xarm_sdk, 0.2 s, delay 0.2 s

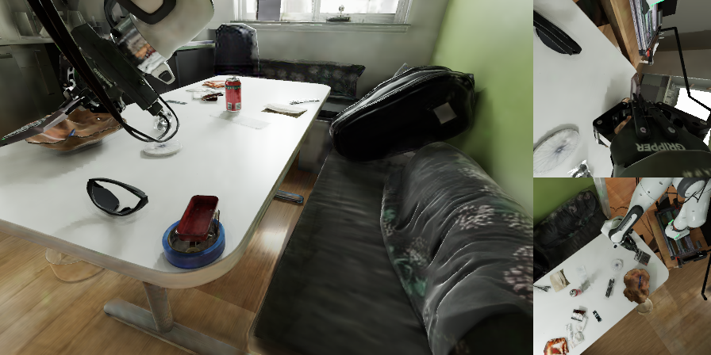R 397 115 162, -61 54 -58, -44 38 81, 8. Camera 263 -508 317, 66 55 -51, 65 -76 3
arm.set_servo_cartesian([397.2, 114.7, 162.3, 125.5, 0.3, -131.1])
arm.set_gripper_position(80)

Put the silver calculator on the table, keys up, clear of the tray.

arm.set_servo_cartesian([392.7, 92.7, 102.1, 124.8, -0.2, -127.1])
arm.set_gripper_position(0)
